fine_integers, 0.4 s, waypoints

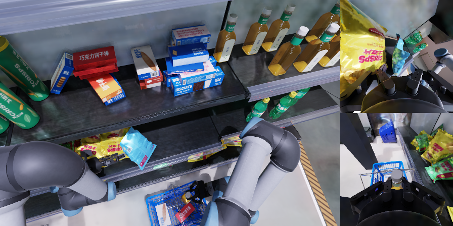R 296 -173 389, 9 76 -65, 99 -11 1, 25. L 522 142 751, 31 -86 -41, -44 -51 74, 74. Camera 159 -6 1631, 51 -15 -85, -28 -96 0
29612,-17290,38939,-18141,-16236,-8471,2479,52225,14220,75128,20323,-2926,6155,7415

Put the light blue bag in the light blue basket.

29396,-17007,38920,-18089,-16177,-8459,19,52219,14221,75124,20326,-2920,6149,7405
